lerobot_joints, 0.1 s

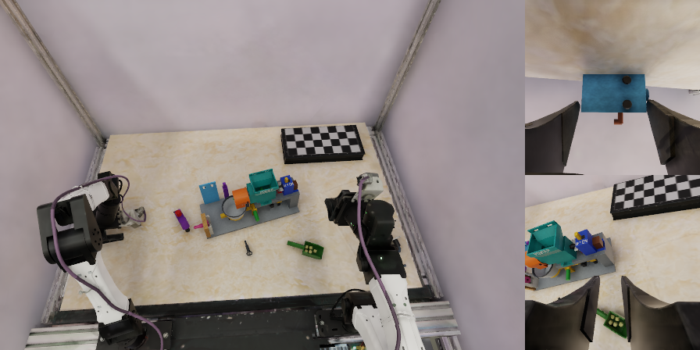R joints -3 37 31 -11 -14 14, 283 -271 226, 94 20 -29, 10 -95 -31, 30. L joints 14 117 74 -49 -30 84, 315 503 41, -15 47 -87, -95 -32 -1, 90. Camera -131 -43 983, 56 -3 -83, -6 -100 0
{"right_j1.pos": -3.1, "right_j2.pos": 37.2, "right_j3.pos": 31.5, "right_j4.pos": -10.9, "right_j5.pos": -14.0, "right_j6.pos": 13.9, "right_grip.pos": 34, "left_j1.pos": 14.2, "left_j2.pos": 116.5, "left_j3.pos": 74.4, "left_j4.pos": -49.0, "left_j5.pos": -29.5, "left_j6.pos": 84.4, "left_grip.pos": 100}

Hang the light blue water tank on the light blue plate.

{"right_j1.pos": -3.1, "right_j2.pos": 37.2, "right_j3.pos": 31.5, "right_j4.pos": -10.9, "right_j5.pos": -14.0, "right_j6.pos": 13.9, "right_grip.pos": 34, "left_j1.pos": 14.8, "left_j2.pos": 116.8, "left_j3.pos": 74.6, "left_j4.pos": -48.8, "left_j5.pos": -29.5, "left_j6.pos": 85.0, "left_grip.pos": 100}
